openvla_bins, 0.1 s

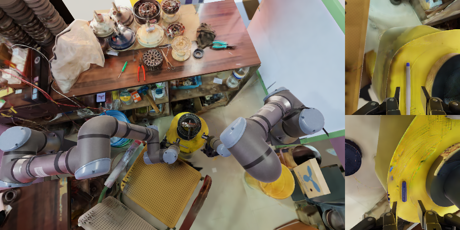R 250 160 1227, -15 -12 98, -89 -41 -18, 34. L 30 221 1210, 14 -2 99, 36 -93 -7, 34. Camera 962, 0 -31 -95

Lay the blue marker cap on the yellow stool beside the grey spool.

129 128 125 128 128 128 98 127 128 125 128 128 128 99
